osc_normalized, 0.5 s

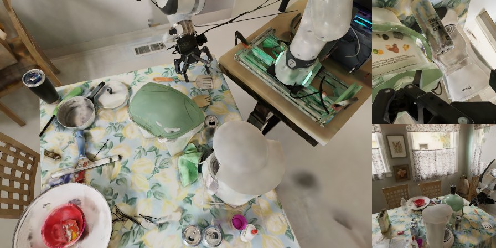R 388 -187 217, 32 84 -45, -72 52 46, 88. Camera 808 215 962, -30 -34 -89, -76 65 1

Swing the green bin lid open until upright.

[-0.024, -0.134, -0.134, -0.007, -0.186, -0.100, -0.99]
